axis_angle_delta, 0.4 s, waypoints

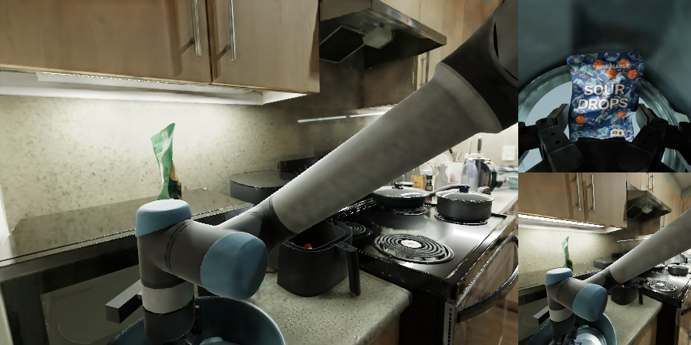R 556 384 56, 5 3 -100, 59 -81 1, 75. Camera 171 466 450, 81 -57 -14, -58 -81 -5

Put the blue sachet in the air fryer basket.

position: 0.0 0.0 0.1; rotation: -0.49 -0.74 0.47 0.7; gripper: 2.8
